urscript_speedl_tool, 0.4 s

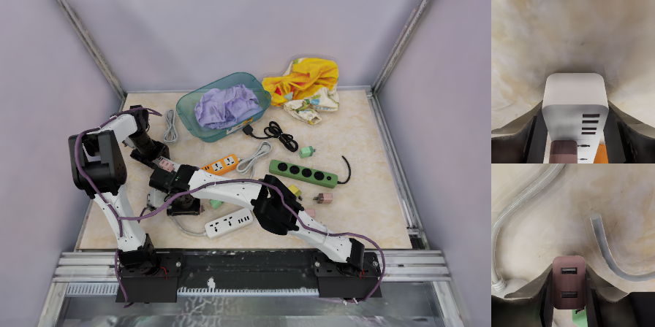R -205 826 288, -26 96 -1, -11 -2 99, 26. L -349 841 477, -1 100 -1, 48 1 88, 49. Camera 857, -3 87 49, 100 3 0

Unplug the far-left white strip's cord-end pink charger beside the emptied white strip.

speedl(in_tool([0.016, 0.005, -0.083, 0.01, 0.02, 0.03]), a=5) # right
rq_move(116) # right
speedl(in_tool([0.000, 0.000, 0.000, 0.00, 0.00, 0.00]), a=5) # left
rq_move(234) # left
